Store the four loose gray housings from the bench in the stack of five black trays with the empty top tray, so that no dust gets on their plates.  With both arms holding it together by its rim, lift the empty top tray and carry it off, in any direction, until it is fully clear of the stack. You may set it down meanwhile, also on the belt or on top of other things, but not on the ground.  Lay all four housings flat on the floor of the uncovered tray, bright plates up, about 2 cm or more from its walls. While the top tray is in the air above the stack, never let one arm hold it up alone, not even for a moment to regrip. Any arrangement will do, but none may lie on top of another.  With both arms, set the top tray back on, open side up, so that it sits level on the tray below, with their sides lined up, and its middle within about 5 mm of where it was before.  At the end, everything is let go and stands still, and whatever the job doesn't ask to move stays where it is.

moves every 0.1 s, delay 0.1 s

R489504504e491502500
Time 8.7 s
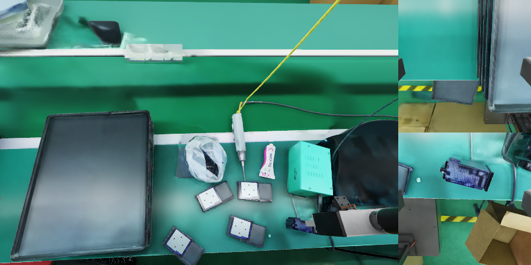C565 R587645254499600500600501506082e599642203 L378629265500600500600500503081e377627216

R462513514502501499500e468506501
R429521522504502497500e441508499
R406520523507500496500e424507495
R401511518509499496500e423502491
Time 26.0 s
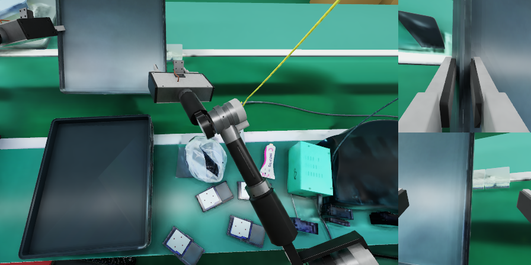C565 R481624362466538586593529524076e560617229 L397616392530552580593466487009e381581242

hold
R502501500e501501500
R508504500500499499500e507502500
R516507499499498496500e514503501
R525511498498497493500e522504502
R530513496497495492500e528504502
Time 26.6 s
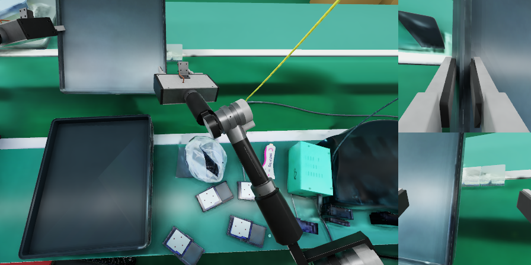C565 R485626362466541585593526526076e564618229 L397616392530552580593466487009e381581242

R535515493497493491500e534505501
R539518490497492489500e539506500
R541521484496490488500e544505498
R543523478495487487500e549504496
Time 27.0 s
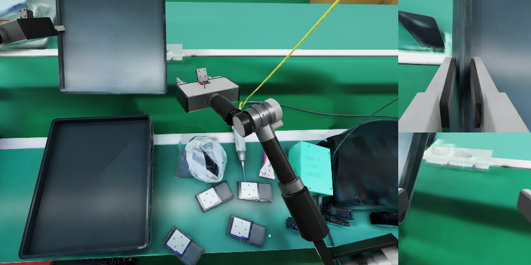C565 R500633358463550578592512536076e579620230 L397616392530552580593466487009e381581242

R544524472495485487500e551503493
R543525466495484487500e552502490
R542526460495482487500e553500487
R541526453495479487500e553499484
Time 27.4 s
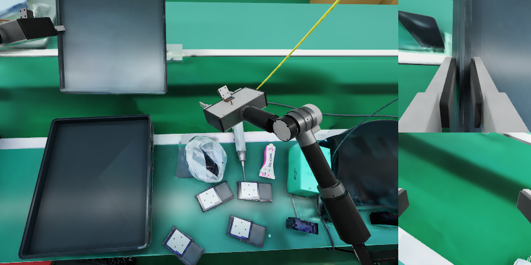C565 R517643345456563564581498558076e600621228 L397616392530552580593466487009e381581242

R541526447494478489500e553497481
R538524442494478490500e551495479
R536521439495478491500e548494477
R534518438494478494500e545493476
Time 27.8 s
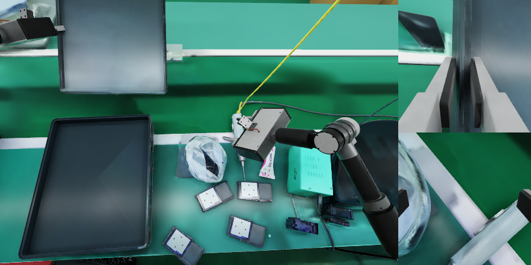C565 R533653322449575542555492583076e622620221 L397616392530552580593466487009e381581242

R532515439494479495500e540491476
R530511442495481496500e536491477
R526508446496482498500e531491478
R521506453496485499500e525492481
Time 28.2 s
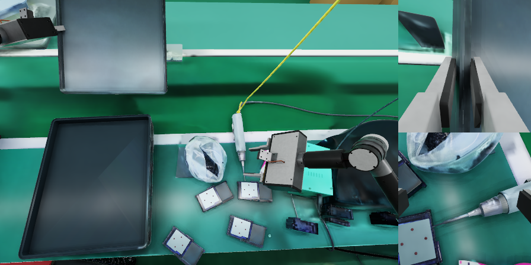C565 R546659296444581518525496597076e638617212 L397616392530552580593466487009e381581242

R517504461496488500500e520493484
R513502473498492500500e514495488
R508501485499496500500e508497493
R503500494e503499498
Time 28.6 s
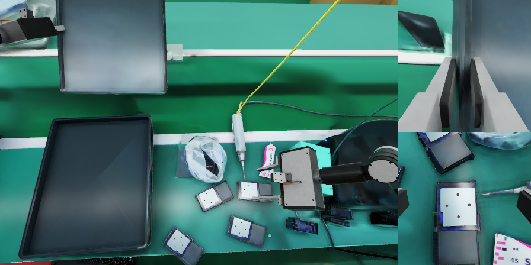C565 R553660281443582505508500600076e646614206 L397616392530552580593466487009e381581242

hold
hold
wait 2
R499506500
R499512500
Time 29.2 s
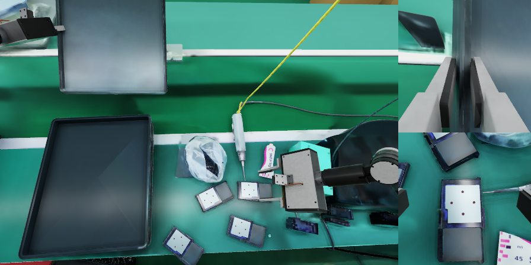C565 R553661280443582505508500600076e647614205 L397616392530552580593466487009e381581242

R499514500499499500500
R499514500
R498514500
R499512500e493509497
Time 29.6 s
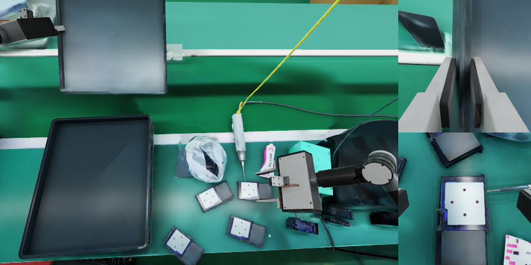C565 R552666280442582503507501600076e646616205 L397616392530552580593466487009e381581242

R499512500500499500500e493510498
R497513500
R498514500
R499514499500499500500
